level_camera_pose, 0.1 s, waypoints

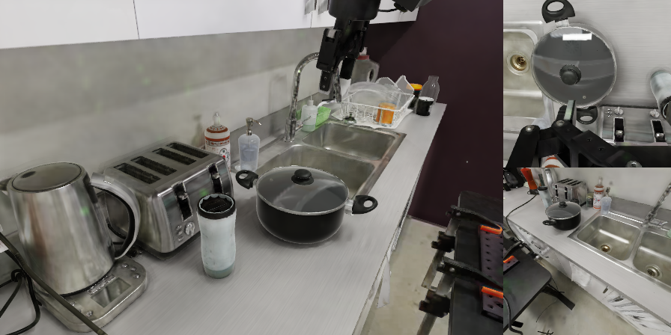R 152 117 552, -3 98 18, -59 13 -80, 87. Camera 703, 1 46 89, 100 -2 0
R538529388497598518441513420087

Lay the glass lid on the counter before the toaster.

R538548403496598517442512419087
